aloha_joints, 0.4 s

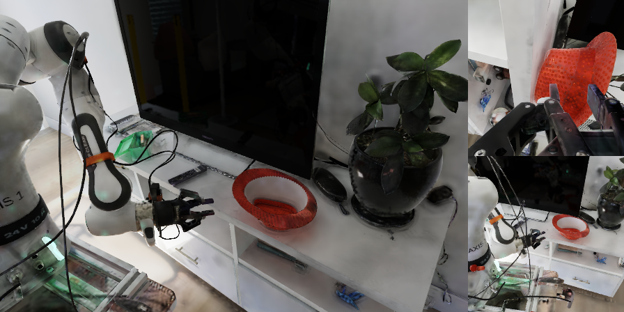R joints 38 71 -20 -138 -115 106 -69, 382 -194 56, 69 -71 -13, 24 6 97, 35. Camera -173 -640 685, 72 44 -54, 48 -88 -8
[0.663, 1.232, -0.356, -2.410, -2.001, 1.853, -1.201, 0.40]

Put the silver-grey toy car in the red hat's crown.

[0.703, 1.351, -0.285, -2.299, -1.948, 1.848, -1.473, 0.39]
